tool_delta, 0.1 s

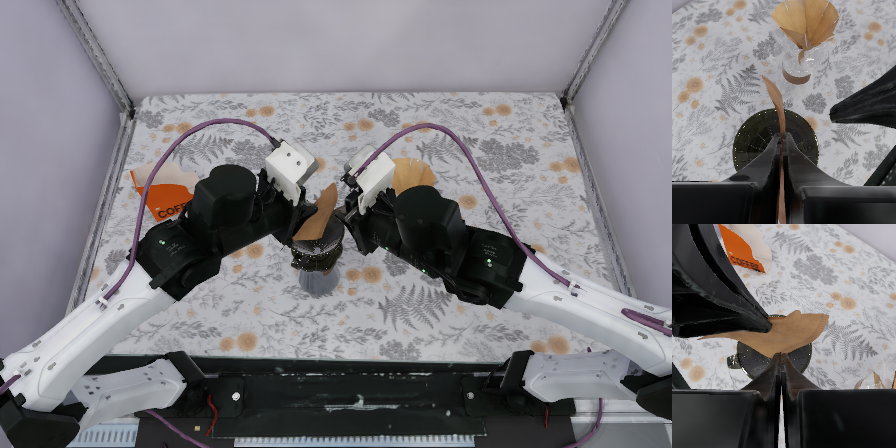R -5 630 375, -70 28 66, 69 -1 73, 0. L -53 646 396, 68 37 64, 68 0 -73, 1. Camera 953, -2 87 49, 100 2 0

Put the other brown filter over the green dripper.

R500500500 L503492502506504498499
